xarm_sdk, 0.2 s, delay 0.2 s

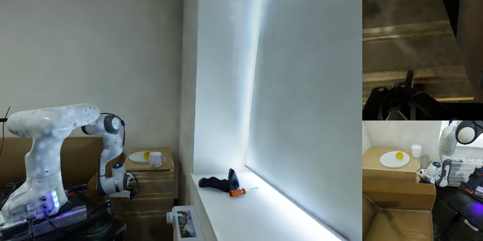R 526 238 110, 32 26 -91, -60 80 2, 83. Camera -209 -852 852, 78 61 -12, 61 -79 0
arm.set_servo_cartesian([526.3, 237.7, 110.0, 178.9, 24.0, -143.6])
arm.set_gripper_position(847)

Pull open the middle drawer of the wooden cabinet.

arm.set_servo_cartesian([551.7, 229.5, 102.2, 180.7, 25.7, -143.1])
arm.set_gripper_position(850)
